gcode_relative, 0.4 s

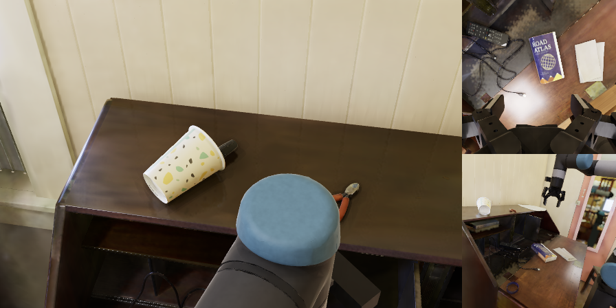R 457 6 117, 3 -1 -100, -64 -77 -1, 85. Camera 164 -12 766, 68 15 -72, 21 -98 -1

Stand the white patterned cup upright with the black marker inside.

G91 G1 X135.1 Y60.5 Z26.1 A-0.3 B-3.5 C2.1 S85.0
